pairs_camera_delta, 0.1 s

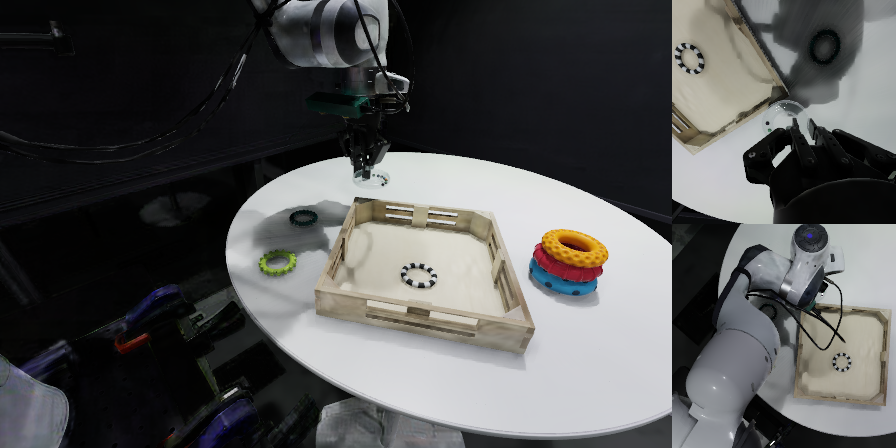R 57 -115 711, 2 86 50, -69 -36 63, 23. Camera 361, 0 -85 -52

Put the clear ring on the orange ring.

position x=+18 y=+1 z=-32 rotation rx=+0.6 ry=-0.6 rz=+0.9 grip=-23
